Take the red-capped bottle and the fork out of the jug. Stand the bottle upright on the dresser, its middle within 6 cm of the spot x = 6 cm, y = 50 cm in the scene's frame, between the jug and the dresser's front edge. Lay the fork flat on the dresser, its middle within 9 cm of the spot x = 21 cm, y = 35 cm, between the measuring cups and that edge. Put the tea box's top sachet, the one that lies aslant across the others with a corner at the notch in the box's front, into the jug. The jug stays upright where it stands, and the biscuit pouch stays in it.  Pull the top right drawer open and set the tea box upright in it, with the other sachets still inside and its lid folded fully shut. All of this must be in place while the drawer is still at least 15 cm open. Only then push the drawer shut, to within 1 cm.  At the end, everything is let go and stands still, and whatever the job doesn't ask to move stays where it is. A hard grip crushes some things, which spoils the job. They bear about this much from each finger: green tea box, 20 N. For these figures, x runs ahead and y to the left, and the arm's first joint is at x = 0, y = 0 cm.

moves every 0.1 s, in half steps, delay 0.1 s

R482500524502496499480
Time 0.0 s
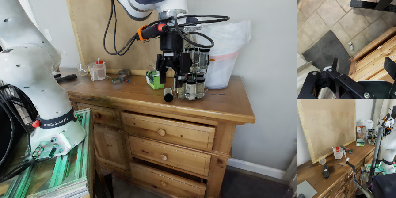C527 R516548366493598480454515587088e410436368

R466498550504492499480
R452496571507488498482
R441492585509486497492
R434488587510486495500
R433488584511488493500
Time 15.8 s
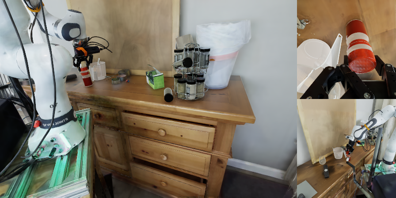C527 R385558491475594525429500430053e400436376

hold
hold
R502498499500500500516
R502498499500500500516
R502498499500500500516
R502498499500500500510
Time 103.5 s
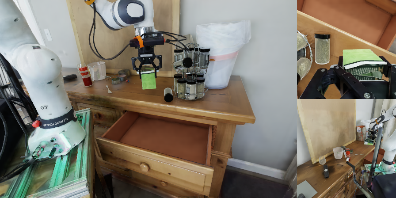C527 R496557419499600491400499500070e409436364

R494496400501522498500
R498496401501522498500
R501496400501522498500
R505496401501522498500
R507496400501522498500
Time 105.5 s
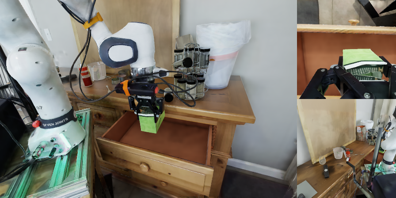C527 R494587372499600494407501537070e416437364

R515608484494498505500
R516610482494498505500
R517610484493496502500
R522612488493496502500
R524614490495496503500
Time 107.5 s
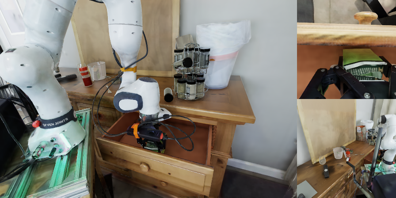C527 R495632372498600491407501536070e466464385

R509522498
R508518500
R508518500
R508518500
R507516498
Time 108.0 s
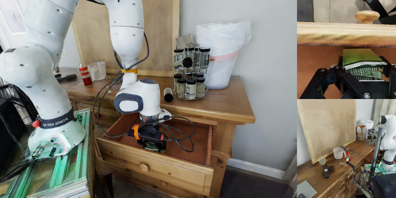C527 R496633373497600491407501537070e467465384

R505512497
R502508499
hold
hold
R497498503
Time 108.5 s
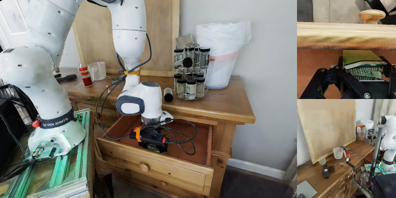C527 R497635372497600492407500536070e469467383

R498496501
R496496501
R496496499
R496496499
R496496499
R496496499
R496496499
R496496499
R496496499
R498496499
R498496499
R498496499
hold
R500496500500500500515
R500496500501500498515
R500498500501500498514
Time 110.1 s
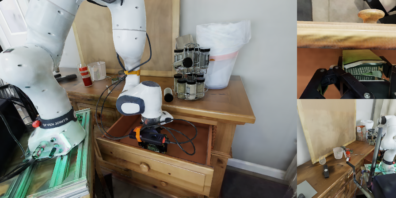C527 R496635372496600492407499536076e469467383

R500498500500500500505
hold
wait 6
R500460500
R501418498
R502380499
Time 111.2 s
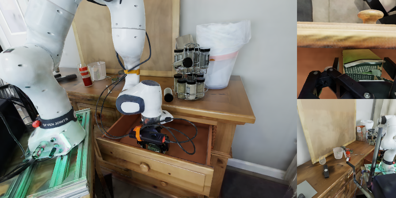C527 R496635372496600492407500537085e468466383

R502354501
R501344502
R498344501
R493388504
R489434507
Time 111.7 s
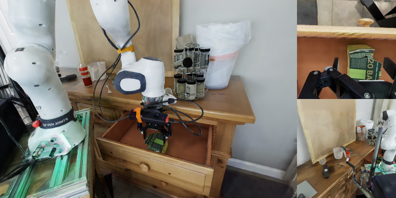C527 R499612370496599491407500536085e449449384

R488472507
R492494500
hold
R503502497
R507500498
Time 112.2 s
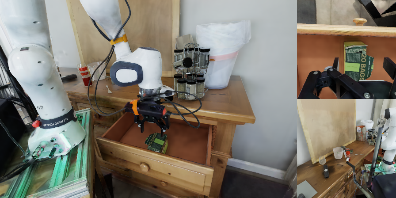C527 R497604371496600493407499536085e439443380

R507502498
R507502498
R507502498
R507502498
R507502498
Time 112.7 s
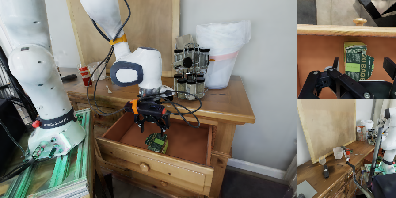C527 R497604371496600493407499537085e439443380

R507502498
R507502498
R505502497
R503502497
hold
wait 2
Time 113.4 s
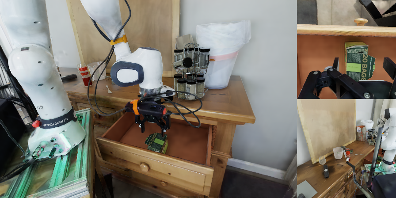C527 R498604371496600492407500536085e439443380

hold
hold
hold
R501500482514502502460
R501500461528506504460
R503500442542508506460
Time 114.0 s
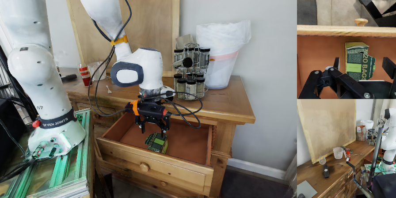C527 R498604371496600493407499537083e439444380

R502498432548508508460
R504496437552508509460
R508496446552508509460
R512498453554508508460
R513502458555506506464
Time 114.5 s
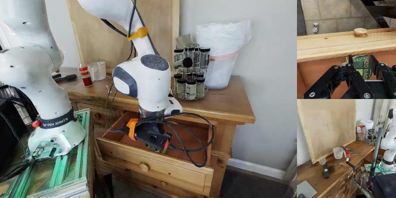C527 R497604355491597522412482543032e443445367

R516508461555506506473
R515514463555508506483
R518532468553508505492
R519550472551508503500
R521572485548508502500
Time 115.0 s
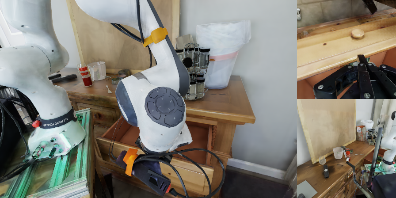C527 R496606345488586550416464541000e452452356

R521588498544506501500
R525596516542506500500
R531596530542506500500e570622419
R538572547534504498500e549592442
R547546558525504493500
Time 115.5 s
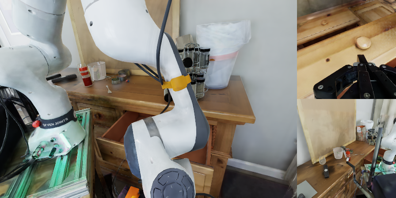C527 R495621343486572567421451536001e466468345

R553518568517504491500
R555496575514502489500
R556486586509502490500
R556484592507502492500
R558486601506504493500
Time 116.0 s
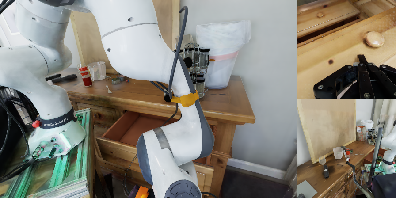C527 R500627352486568572421449533001e470476343

R560484614506504493500
R560484620506506493500
R556484621504506495500
R554484620504506495500
R550482617504506495500
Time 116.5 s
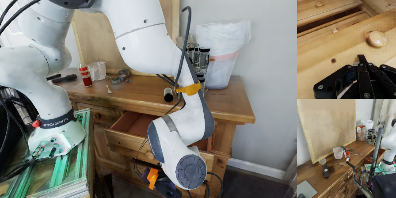C527 R507628366486568572420449532001e472476348

R549482615506506495500
R547480614506506495500
R548480612505506497500
R546480612505504497500
R538480591505504497500
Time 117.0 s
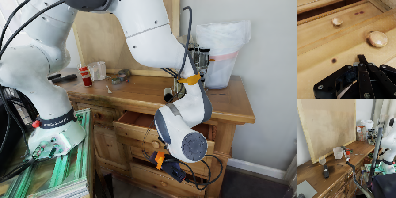C527 R515628384487568572420450533001e474476355

R537482586507504498500
R535482579507504496500
R534484575507504496500
R532484568507506496500
R529486563507506498500
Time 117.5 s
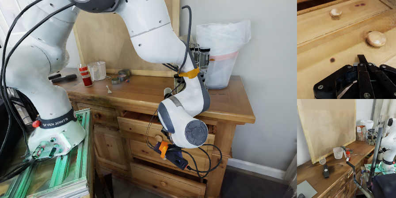C527 R518627393487569572420450533001e475476360

R528486559507504498500
R527486556507504498500
R528486554507504498500
R526488552507504498500
R526488552507506496500
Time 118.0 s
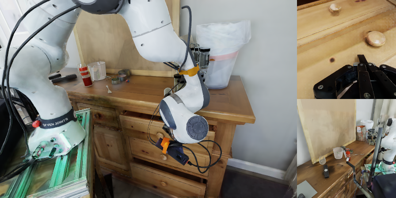C527 R520627398487568572420450533001e476476362

R526488552507506496500
R525488549507506496500
R522488544507504498500
R521486540505504497500
R521486535505504497500
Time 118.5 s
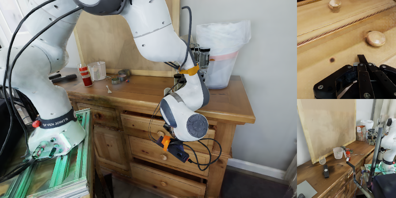C527 R522627401487568572420450533001e476477363

R519488533505504497500
R517488532507504498500
R517488532507504498500
R516488530505504497500
R514488523
